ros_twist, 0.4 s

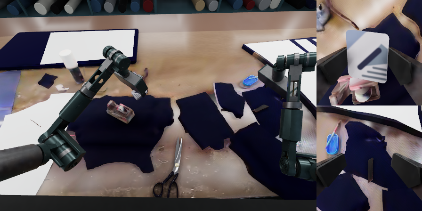R 625 -557 141, 29 -55 -79, -89 -46 -1, 80. L 636 109 118, 27 -22 -94, -63 -77 0, 60. Base. Head 0 52. Camera 111 1 674, 62 1 -79, 2 -100 0

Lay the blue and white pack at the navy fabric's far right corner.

right_twist: {linear: {x: 0.000, y: 0.000, z: 0.000}, angular: {x: 0.00, y: 0.00, z: 0.00}}
right_gripper: {position: 0.079}
left_twist: {linear: {x: 0.006, y: -0.223, z: -0.110}, angular: {x: -0.01, y: -0.02, z: -0.03}}
left_gripper: {position: 0.020}
cmd_vel: {linear: {x: 0.000, y: 0.000}, angular: {z: -0.003}}
head: {pan: 0.00, tilt: 0.00}
